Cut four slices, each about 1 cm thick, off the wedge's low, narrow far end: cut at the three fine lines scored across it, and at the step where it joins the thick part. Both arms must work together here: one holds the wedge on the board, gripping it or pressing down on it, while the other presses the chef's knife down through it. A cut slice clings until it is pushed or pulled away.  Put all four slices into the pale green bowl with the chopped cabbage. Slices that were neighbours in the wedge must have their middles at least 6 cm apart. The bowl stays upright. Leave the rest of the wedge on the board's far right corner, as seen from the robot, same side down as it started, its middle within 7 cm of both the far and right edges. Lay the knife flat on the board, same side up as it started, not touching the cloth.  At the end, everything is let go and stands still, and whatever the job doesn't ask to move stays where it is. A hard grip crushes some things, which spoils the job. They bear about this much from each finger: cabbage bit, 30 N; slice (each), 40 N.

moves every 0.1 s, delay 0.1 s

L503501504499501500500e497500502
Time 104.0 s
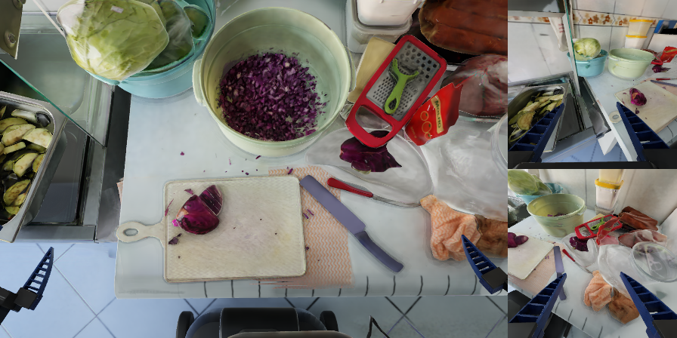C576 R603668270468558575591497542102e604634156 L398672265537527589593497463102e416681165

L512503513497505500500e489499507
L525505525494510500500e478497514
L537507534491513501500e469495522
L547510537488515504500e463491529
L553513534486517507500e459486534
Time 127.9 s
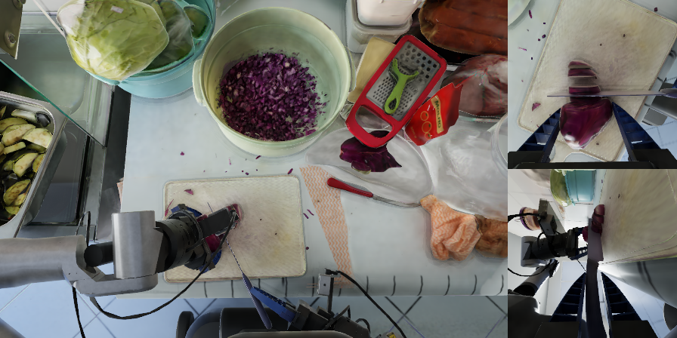C576 R498710240413508549510600501028e600665167 L475717270531594515546500411084e391638245

R500500500504500493490
R500500499507500486490
R500498498508500484490
R501498498509500484490
R504498500505500491490
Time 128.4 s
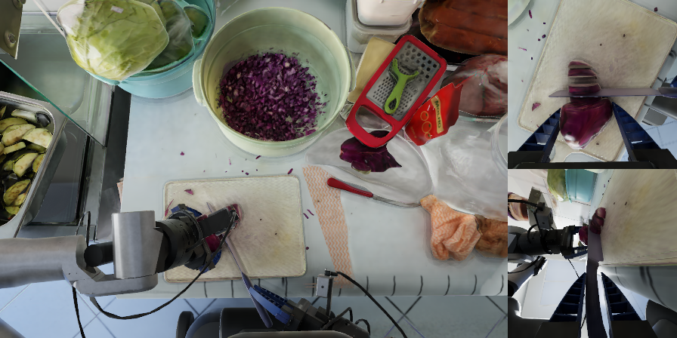C576 R498711240416520551529595510028e602662167 L475717270531594515546500411084e391638245

R506497501
R504495501499500501490
R499491499498499503490
R497488497498499504490
R497488497498500504490
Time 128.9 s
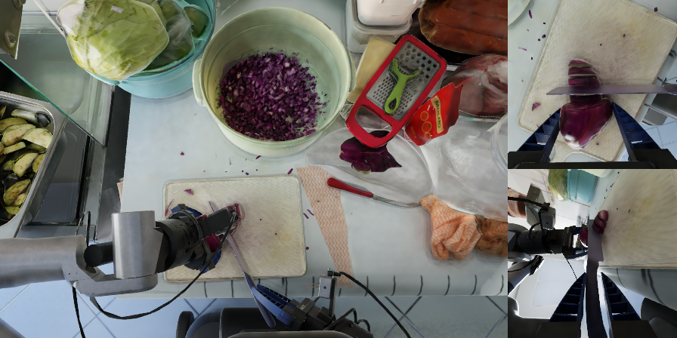C576 R499708240416521551531594511028e605660168 L475717270531594515546500411084e391638245

R498488498496500507490
R499487499494500511490
R500489500493500512490
R500490500493500512490
R500495500496500507490
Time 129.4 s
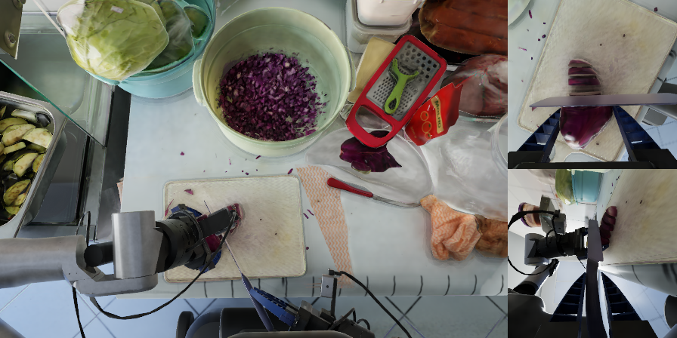C576 R498701240413511549514599503028e604660167 L475717270531594515546500411084e391638245

hold
hold
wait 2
R497500500
R494501500500501500490
R492501499
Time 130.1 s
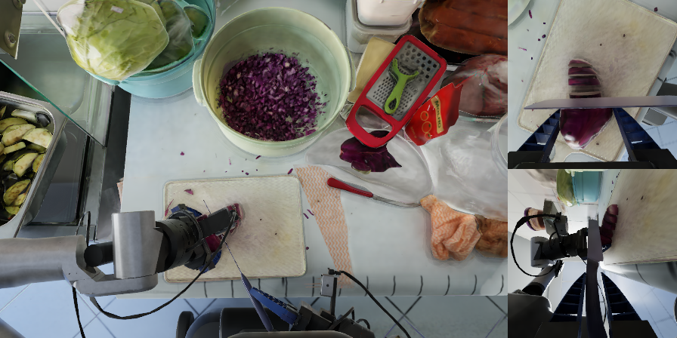C576 R498701240413508549510600501028e603661167 L475717270531594515546500411084e391638245

R492501498500501500490
R495502499
R498504499
R500507499
R499508499
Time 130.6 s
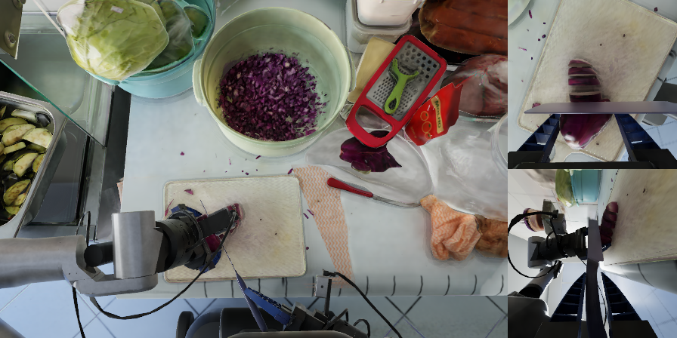C576 R495702240414508550510600500028e601663166 L475717270531594515546500411084e391638245

R500509500
R500510500
R500513500
R500514500
R500514500
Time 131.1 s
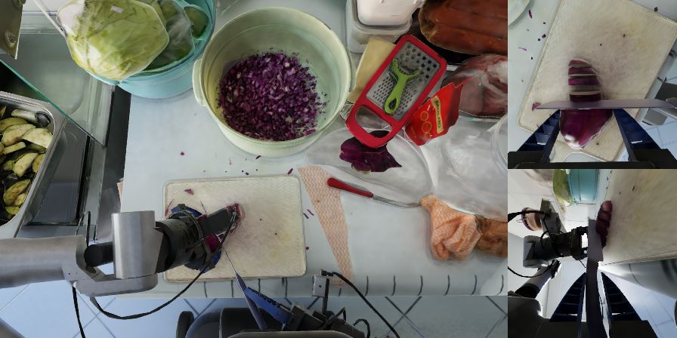C576 R495706240414508550509600501028e599665166 L475717270531594515546500411084e391638245

R501514500
R501509499
R501504499
R501501500503500493490
R502500501507500487490
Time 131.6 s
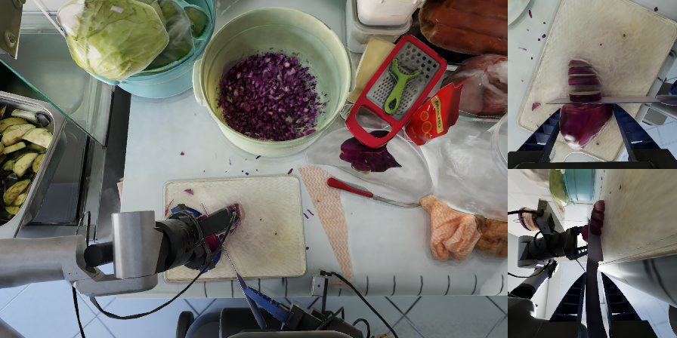C576 R495710240414509550511599501028e598667167 L475717270530594515546500411084e391638245

R502498500508500486490
R502498499508500486490
R501498498504500492490 L500495500
R499498497 L500490500
R499500498 L502491501
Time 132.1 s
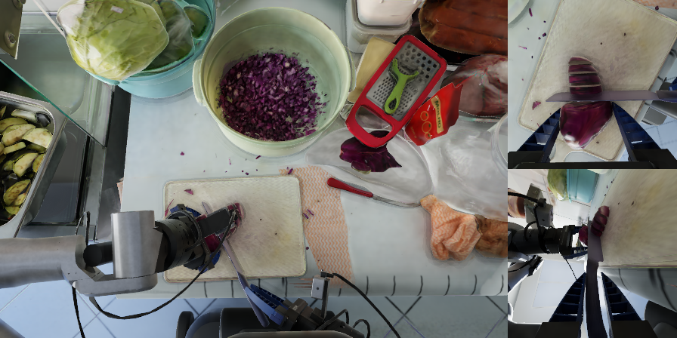C576 R496710240417521552531594511028e602663167 L474717269530594515547499412084e391638245

L503490502
L503489501
L503489501
L503489501
L502490501
